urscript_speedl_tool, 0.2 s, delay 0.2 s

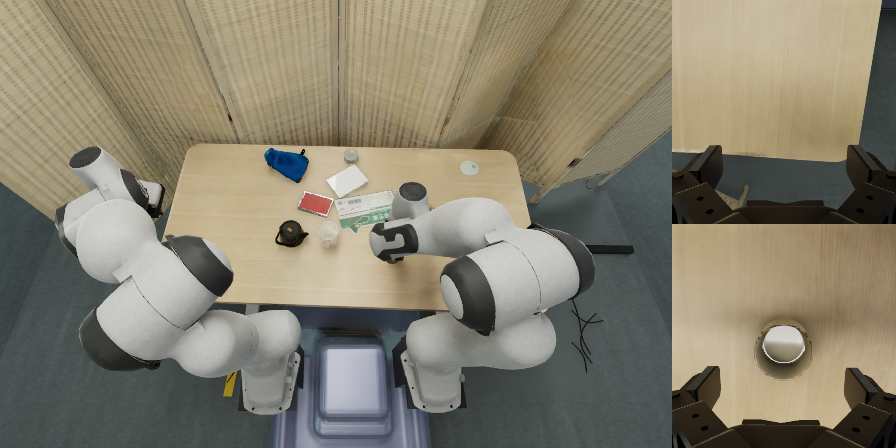R 185 1070 487, 0 100 0, -1 0 -100, 85. L -551 916 482, 0 100 0, 3 0 -100, 85. Camera 1173, -1 88 47, 100 1 0

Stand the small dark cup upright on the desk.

speedl(in_tool([0.000, 0.000, 0.104, 0.00, 0.00, 0.00]), a=5) # right
rq_move(0) # right
speedl(in_tool([0.000, 0.000, 0.000, 0.00, 0.00, 0.00]), a=5) # left
rq_move(0) # left
